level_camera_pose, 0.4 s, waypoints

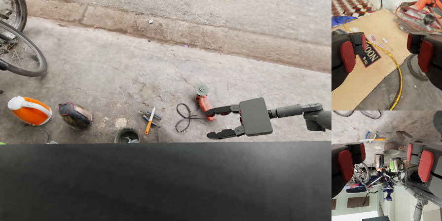R 246 839 291, -85 53 0, -1 -1 -100, 106. L -689 965 -159, -61 57 -55, -65 5 76, 106. Base. Camera 1092, 0 91 41, 100 0 0
R562710323415553500499499400106 L328741210439557445435505576106 B500500500

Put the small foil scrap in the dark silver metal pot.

L324743207439554442433505574106
